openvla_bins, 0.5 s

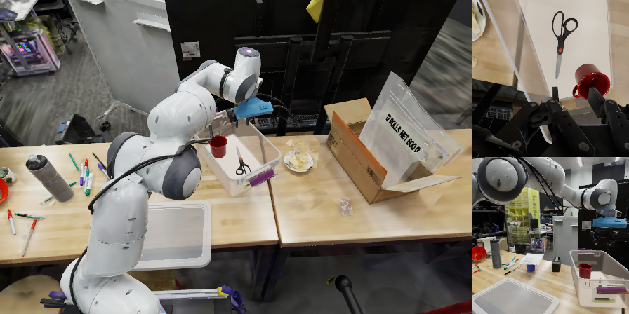R 26 -141 1098, -4 56 82, -96 21 -19, 45. Camera 976, 1 -66 -75

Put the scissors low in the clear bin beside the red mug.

128 128 128 128 128 130 131
